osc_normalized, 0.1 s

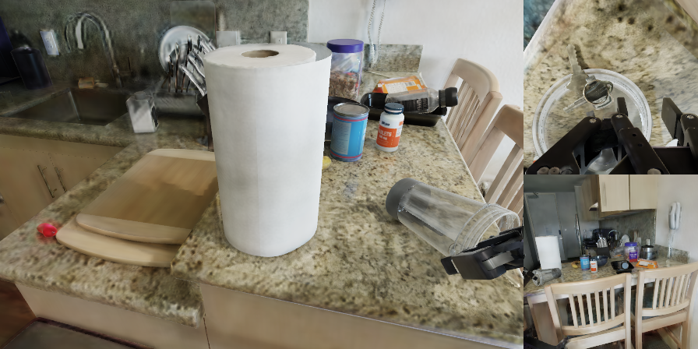R 349 207 46, 57 -11 -81, 20 98 0, 38. Camera 258 589 369, 69 -50 -53, -60 -80 -3

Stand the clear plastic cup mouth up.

[0.000, 0.000, 0.000, 0.000, 0.000, 0.000, 0.15]
